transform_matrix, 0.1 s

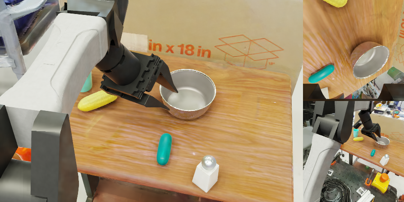R 527 -56 107, 33 -39 -86, 88 -21 43, 34. Camera 80 -147 639, 62 17 -77, 27 -96 0
matrix: 0.345 0.880 0.326 0.527 0.897 -0.206 -0.390 -0.056 -0.276 0.427 -0.861 0.107; gripper: 0.034

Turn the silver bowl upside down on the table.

matrix: 0.173 0.956 0.236 0.531 0.856 -0.028 -0.516 -0.063 -0.487 0.292 -0.823 0.111
